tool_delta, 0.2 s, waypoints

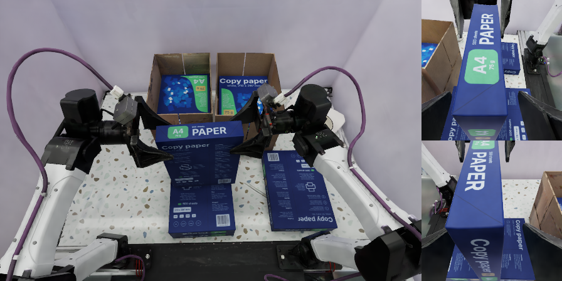R 45 497 331, -100 1 -8, -8 3 100, 87. L -112 481 308, 99 10 9, 9 -4 -99, 86. Camera 851, -1 84 54, 100 2 0

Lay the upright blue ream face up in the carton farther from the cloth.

R503496502502501498499 L505498500501500504501
